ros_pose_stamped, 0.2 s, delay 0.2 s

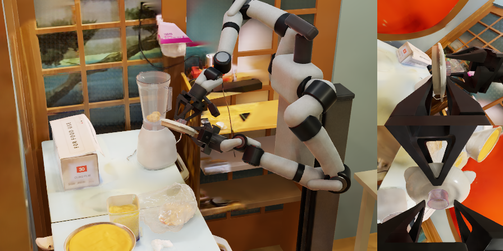R 381 -111 311, 62 15 -77, 55 62 57, 61. L 359 -68 278, 68 -72 15, -50 -30 81, 25. Camera 890 1701 1203, -26 -86 -44, -96 28 0
right_pose: {position: {x: 0.3814, y: -0.1114, z: 0.3114}, orientation: {x: 0.385, y: 0.858, z: 0.208, w: 0.270}}
right_gripper: {position: 0.0613}
left_pose: {position: {x: 0.3591, y: -0.0680, z: 0.2785}, orientation: {x: 0.649, y: 0.047, z: 0.481, w: 0.588}}
left_gripper: {position: 0.0250}

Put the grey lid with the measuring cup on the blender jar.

right_pose: {position: {x: 0.3845, y: -0.1093, z: 0.3080}, orientation: {x: 0.382, y: 0.859, z: 0.208, w: 0.270}}
right_gripper: {position: 0.0628}
left_pose: {position: {x: 0.3571, y: -0.0702, z: 0.2778}, orientation: {x: 0.650, y: 0.046, z: 0.477, w: 0.590}}
left_gripper: {position: 0.0000}
